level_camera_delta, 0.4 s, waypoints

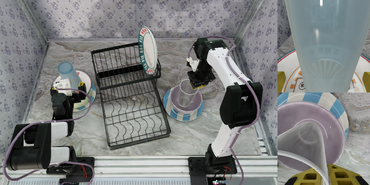R 258 803 505, -1 100 -4, 96 2 27, 4. L -331 818 526, -13 21 97, 99 0 13, 92. Camera 947, -1 86 51, 100 1 0

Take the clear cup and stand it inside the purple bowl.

R501505498499501500496 L500497532509503500501
